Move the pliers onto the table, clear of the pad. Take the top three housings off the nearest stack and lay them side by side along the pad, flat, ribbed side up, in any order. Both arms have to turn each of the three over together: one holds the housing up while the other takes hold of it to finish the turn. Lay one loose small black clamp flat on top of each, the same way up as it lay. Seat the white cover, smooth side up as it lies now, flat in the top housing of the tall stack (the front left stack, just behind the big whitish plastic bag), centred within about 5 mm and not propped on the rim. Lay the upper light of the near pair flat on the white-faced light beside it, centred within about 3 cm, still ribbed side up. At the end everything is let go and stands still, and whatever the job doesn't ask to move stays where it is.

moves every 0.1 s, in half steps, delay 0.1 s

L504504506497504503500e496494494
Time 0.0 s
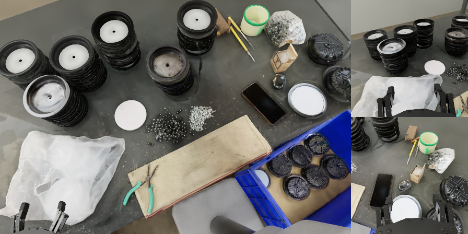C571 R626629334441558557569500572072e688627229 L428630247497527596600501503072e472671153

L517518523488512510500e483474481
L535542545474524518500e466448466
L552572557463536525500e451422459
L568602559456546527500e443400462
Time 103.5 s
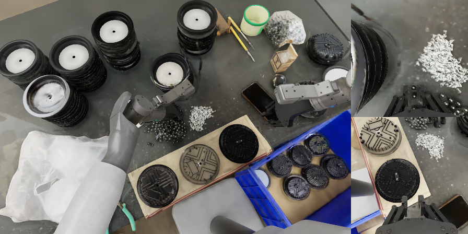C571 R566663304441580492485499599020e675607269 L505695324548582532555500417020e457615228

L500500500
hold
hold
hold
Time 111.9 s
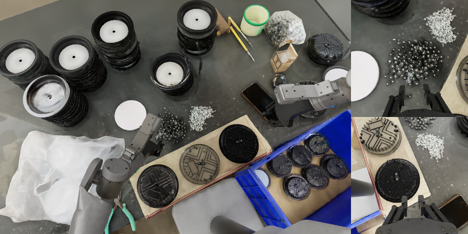C571 R566663304441580492485499599020e675607269 L483684294529579555588500453033e442605186

L469526474492482504500e499506485
L483516483495490502500e499504491
L495506492e499502496
hold
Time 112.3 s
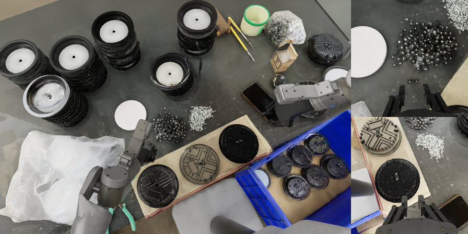C571 R566663304441580492485499599020e675607269 L477689290521582554593500464033e442605183

hold
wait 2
L502502501
L501506503
L502506505
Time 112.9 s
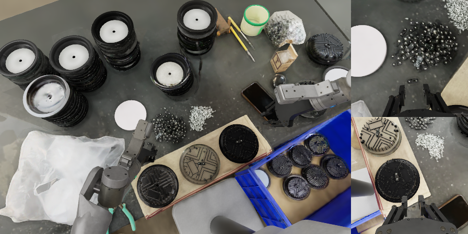C571 R566663304441580492485499599020e675607269 L477689290521582553593500464033e442606184

L501506509
L501506509e498516506
L502506507e497518503
L500506506
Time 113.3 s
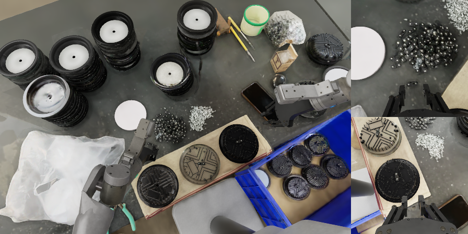C571 R566663304441580492485499599020e675607269 L478690291521582553593500464033e442607185

L498506506
L499504508
L502504507
L502506507
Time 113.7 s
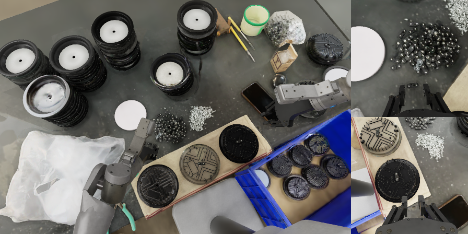C571 R566663304441580492485499599020e675607269 L478691292521582553593500464033e442608186

L502506507
L500506506
L500506506
L500508506
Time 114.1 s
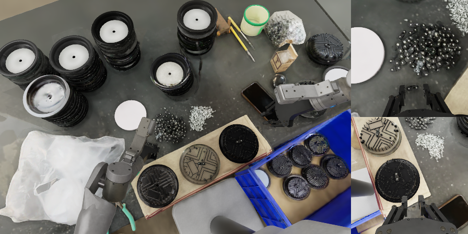C571 R566663304441580492485499599020e675607269 L479692293521582553593500464033e442608187

L500506506
L501506504
L499508502
L499510502
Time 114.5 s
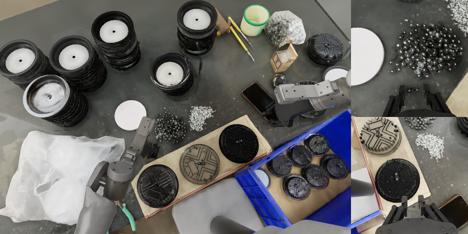C571 R566663304441580492485499599020e675607269 L479694293521582553593500464033e442608188

L499510502
L499510502
L498510499
L497514497
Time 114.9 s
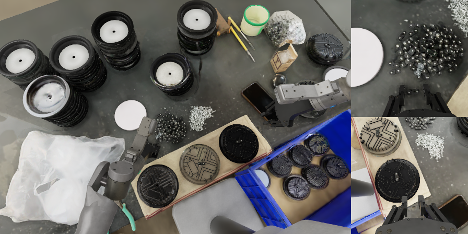C571 R566663304441580492485499599020e675607269 L479694294521581554593500464033e442608189

L500500500500500500500
L500500500
hold
hold
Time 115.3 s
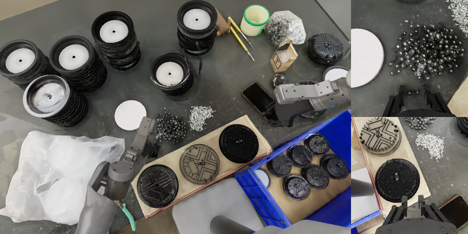C571 R566663304441580492485499599020e675607269 L479694294521581554593500464033e442608189

hold
L498502499500500500466
L499504497500500500466
L499504497500500500479
L499502497500500500479
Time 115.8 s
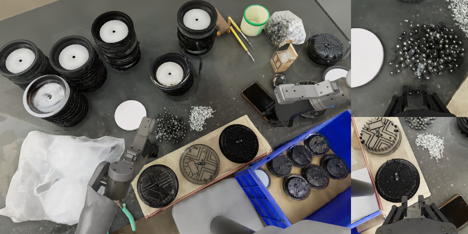C571 R566663304441580492485499599020e675607269 L479695294521581554593500464022e442608189

L496476492500500500479
L496452488
L502440494502516501490
L508442496502532501490
L501444496500536500490
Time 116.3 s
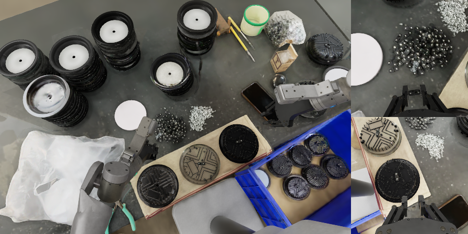C571 R566663304441580492485499599020e675607269 L480687292526582551589500455022e442606185

L499448496500534500490
L497468501502518501490
L496488505
hold
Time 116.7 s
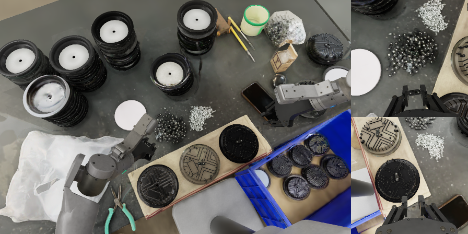C571 R566663304441580492485499599020e675607269 L480679291535582546580500440022e442604185

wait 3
L505498493500504500490e499502496
L512500473501512498490e497510478
L520502446504522495490e496524454
L524504422504530495490e496534435
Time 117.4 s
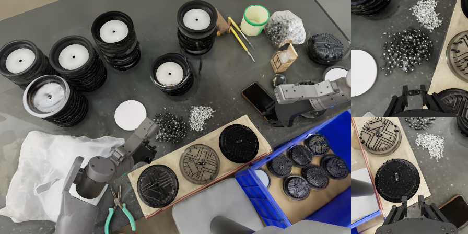C571 R566663304441580492485499599020e675607269 L481679287538581544575500434022e442605181

L527510403501534496490e501540426
L526512399501536498490e506542426
L520512403499532502490e510540431
L515512418497524503490e512532445
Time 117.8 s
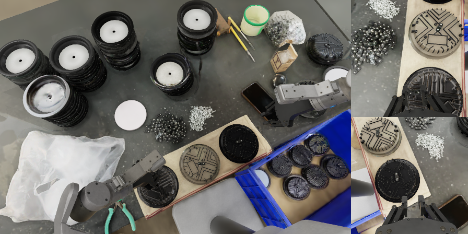C571 R566663304441580492485499599020e675607269 L486682267548581533556500417022e443612168

L510508448497514501490e509520465
L505502481e504508484
L501500496
hold
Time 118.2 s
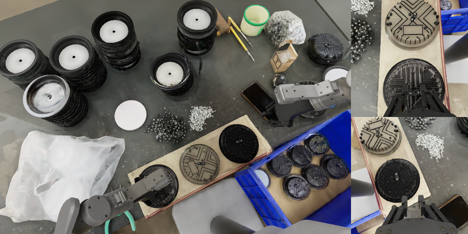C571 R566663304441580492485499599020e675607269 L487683258550582527549500413022e444616161

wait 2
L503502499
L503506499
L500508500
L500510500
L499510502
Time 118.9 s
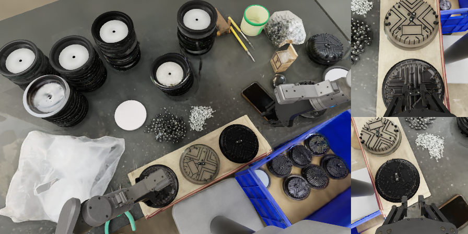C571 R566663304441580492485499599020e675607269 L487684258550582527548500412022e444616161

L499506502
L497506501
L497508501
L499510502
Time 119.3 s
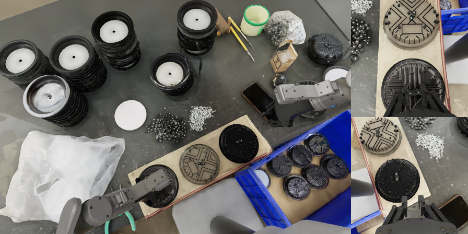C571 R566663304441580492485499599020e675607269 L487685258550582527548500412022e444616162

L500510500
L500508500
L499508502
L500500500
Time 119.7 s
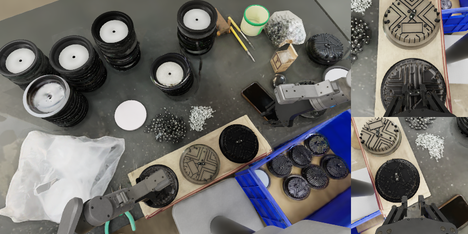C571 R566663304441580492485499599020e675607269 L487686258550582527548500412022e444616162

L500500500
hold
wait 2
L500500500500500500514
L500500500500500500510
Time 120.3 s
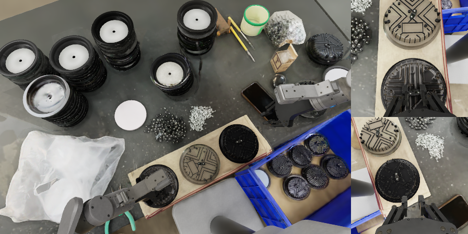C571 R566663304441580492485499599020e675607269 L487686258550582527548500412022e444616162

L500494500500500500507
L500488500
L486456508
L475426516
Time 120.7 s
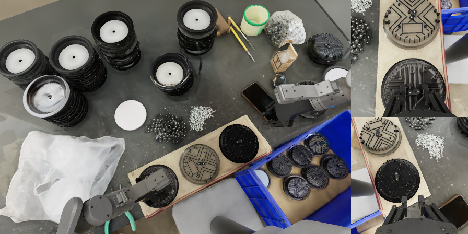C571 R566663304441580492485499599020e675607269 L487684258550582527548499412031e444616162

L463426527
L461438526
L459444525
L461442526
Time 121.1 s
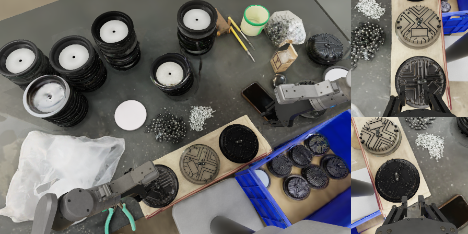C571 R566663304441580492485499599020e675607269 L480671262550582527548499412031e443614164

L477464517
L491488507
hold
hold
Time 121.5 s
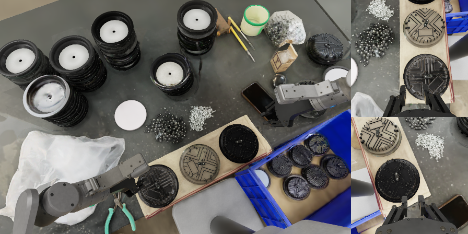C571 R566663304441580492485499599020e675607269 L477665264550582527548500413031e443611167

L490502509503500503500e499500502
L462510533510500512500e498496512
L427520567520502527500e496492528
L399524597527504536500e492490544
L385524618532506541500e492492557
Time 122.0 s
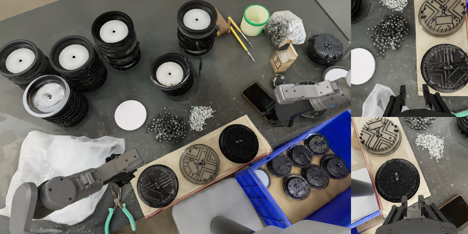C571 R566663304441580492485499599020e675607269 L465668274539585536546516413031e442611171

L384522630535510545500e495496566
L397520635537518545500e496504575
L421520635537526543500e499514578
L450526626534530536500e503526580
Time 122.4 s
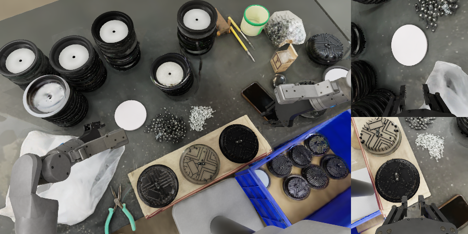C571 R566663304441580492485499599020e675607269 L442672302515581557524553419031e441611184

L478534611528534529500e506534577
L502542594524534522500e510538572
L518548573519532513500e512540560
L525550549514526509500e512538549
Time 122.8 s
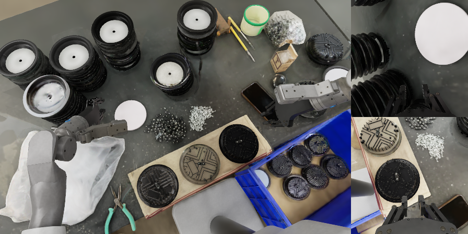C571 R566663304441580492485499599020e675607269 L439678325516570569492571430031e443617199

L524540532509520505500e511530534
L519526518504512501500e507520522
L505510508e504508508
hold
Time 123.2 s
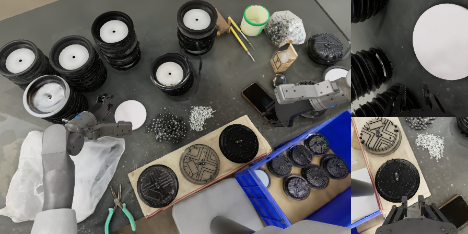C571 R566663304441580492485499599020e675607269 L443684331522567571481574436031e444622206

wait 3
R499500502e499498502
R498502510505496498500e495496507
R496506522513492494500e488492515
R491510531518490492500e481488523
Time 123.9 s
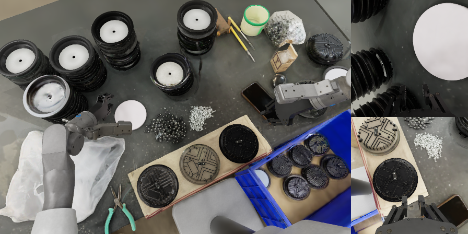C571 R566663305442581494483496599020e674606270 L443685331522567571481574436031e445622206

R486510538521486489500e474486531
R479510546526482488500e465486538
R468512548528478487500e456488544
R455512547530474488500e449492547
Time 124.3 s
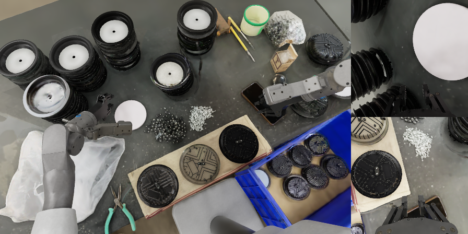C571 R563664315449586504472479594020e668604277 L443685331522567571481574436031e445622206

R440510546531470490500e443500552
R427508542533468491500e434508553
R411508534532466493500e427518554
R396508524532464495500e419528553
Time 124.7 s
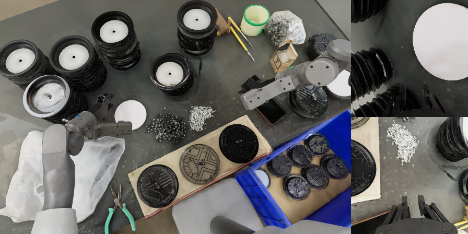C571 R550665326454587516450459577020e655604287 L443685331522567571481574436031e445622206

R384510515530462498500e413540551
R372510502527462501500e410552544
R367512492524466504500e408562537
R366512481523468508500e407572528
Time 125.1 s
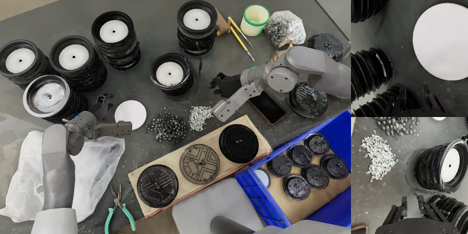C571 R525665330449582525433444548020e638612296 L443685331522567571481574436031e445622206

R369512474519470511500e409580516
R376514467513474511500e409586505
R385516466510480512500e411590493
R393518465506484513500e417590482
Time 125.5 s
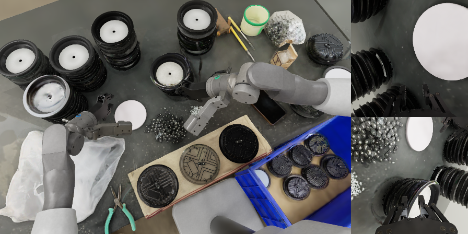C571 R499665327438574526430433524020e619627299 L443685331522567571481574436031e445622206

R406524466502488511500e421588471
R419528470500494511500e428586463
R433536473497498508500e435582457
R446540474495498507500e441574451
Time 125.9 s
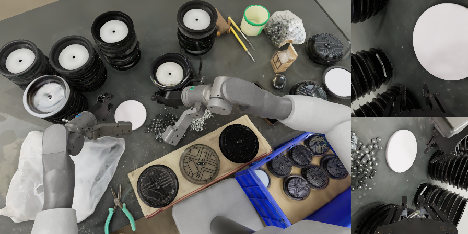C571 R481668322430567526434426515020e604644294 L443685331522567571481574436031e445622206

R456544475492500505500e450566450
R465548479490502503500e456556450
R473546482491504501500e462548452
R481544482492504499500e469540457
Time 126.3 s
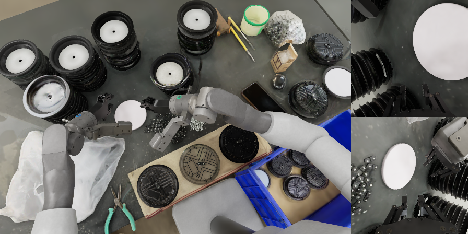C571 R472676319428565525437424517020e594656285 L443685331522567571481574436031e445622206

R487540483492502499500e477530464
R492532486494502500500e484522473
R497522490e491514484
R498512493e495506492
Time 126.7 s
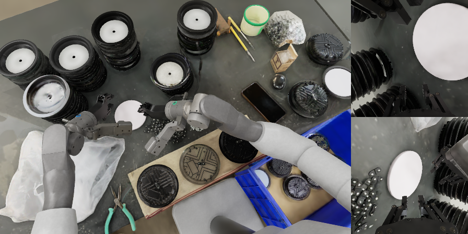C571 R469682317429566524437425520020e589662278 L443685331522567571481574436031e445622206

R499506497
R499504497
R499504497
R499504497
R501504498
hold
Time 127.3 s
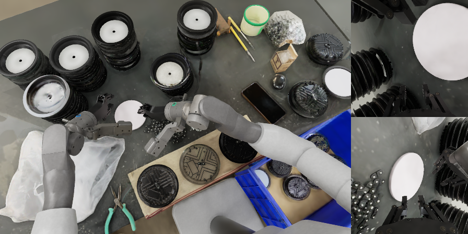C571 R469683316429567524437425521020e589662277 L443685331522567571481574436031e445622206

hold
hold
hold
R500500500500500500540
R500500500500500500540
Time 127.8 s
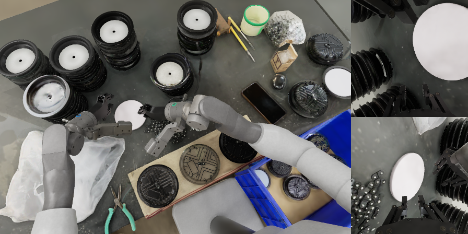C571 R469683316429567524437425521026e589663277 L443685331522567571481574436031e445622206

R500500500500500500530
R500500500500500500511
hold
hold
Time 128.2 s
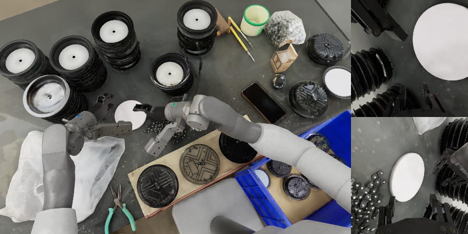C571 R469683316429567524437425521061e589663277 L443685331522567571481574436031e445622206

hold
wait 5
R498502499 L501502498500500500513
R497504497 L501504496500500500513
R495506496e506484517 L500506494500500500509
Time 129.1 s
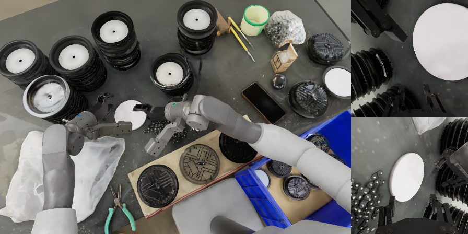C571 R469683316429566524437425521061e589662278 L443685331522567571480574436038e444622206

R495508496e509480522 L496506494
R500504506 L496506494
R499502504 L498506495
L498504495
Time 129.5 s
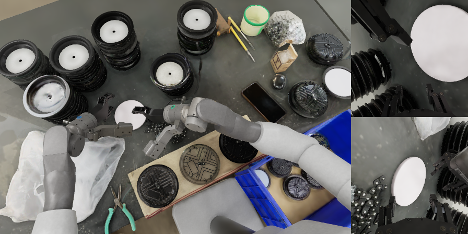C571 R468685315429567523437425521061e590660280 L443686330522567571480574436043e444622205

R499502504e506482517 L499506497
R499504502e508480520 L499508497
R505506510 L499508497
R502506507 L498508499
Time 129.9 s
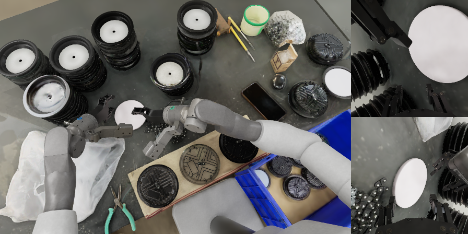C571 R468686314429567523437425521061e591659281 L443687329522567571480574436043e444623205

R502504505 L498506499
R502504505 L498506499
R501506504e506486513 L500506500
R501510503e507484515 L500508500
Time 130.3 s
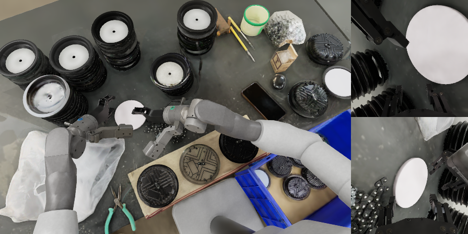C571 R468687314429566523437425522061e591659282 L443688329522567571481574436043e444623205

R505506510 L500506500
R504504508 L497504501
R502504507
R502508505
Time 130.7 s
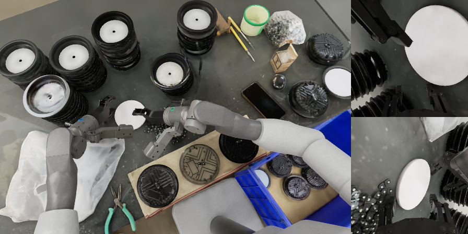C571 R468688314429566523437425521061e592657283 L443689329522567571481574436043e444624205

R502510505
R503510503e504486512
R503510503e504486512
R500500500500500500500
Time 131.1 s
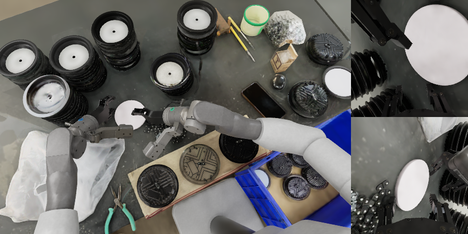C571 R467688314428565523438424521061e593657284 L443689329522567571481574436043e444624205

hold
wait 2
R502502505501500498500 L503500499
R501500509501500496500 L505500498
R500500511 L507500498
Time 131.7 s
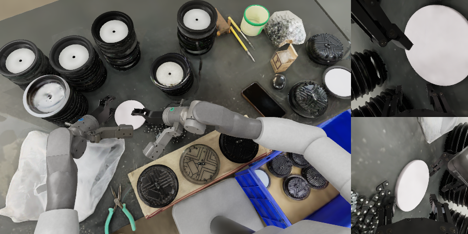C571 R467688315428566523438425521061e593656284 L443689329522567571480574436043e444624205

R499500508501500496500
R496500505 L503500497
R495500502e494480511 L504500495
R493500502e494480511 L506500496
